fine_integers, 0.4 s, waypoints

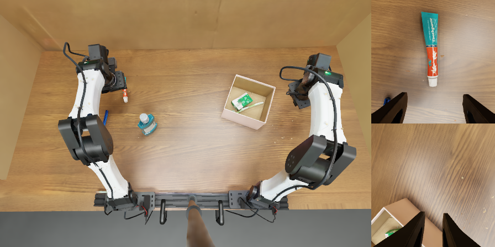R 377 -424 175, 20 -27 -94, -94 -31 -12, 22. L 474 315 124, 30 1 -96, 16 -99 4, 54. Camera 32 23 908, 32 0 -95, -2 -100 0
37728,-42446,17502,24187,-17819,4996,2183,47393,31511,12386,30802,2561,4681,5359

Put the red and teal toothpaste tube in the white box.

37858,-46907,18218,25968,-17157,5439,2212,50229,31521,8465,31347,3498,2440,5268
